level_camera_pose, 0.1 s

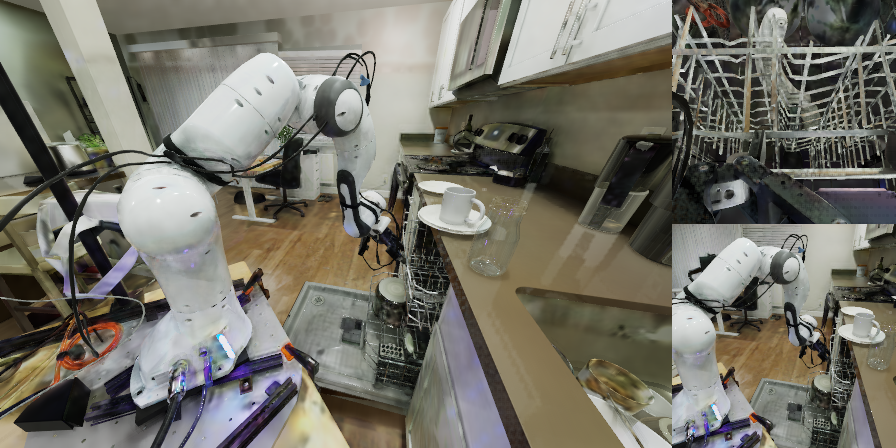R 288 508 721, 73 66 -16, 22 -1 98, 88. Camera 304, 0 45 89, 100 0 0
R572627430573566484522499598088

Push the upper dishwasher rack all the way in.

R586626427577562482523500597089
